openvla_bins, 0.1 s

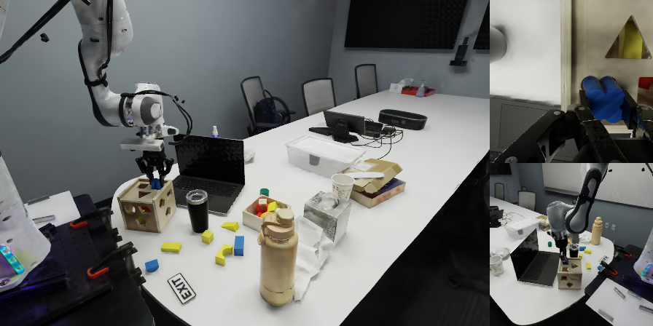R -324 68 966, -1 95 31, -99 -6 15, 35. Camera 629, -2 -90 -44

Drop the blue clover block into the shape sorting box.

128 128 128 128 128 128 1
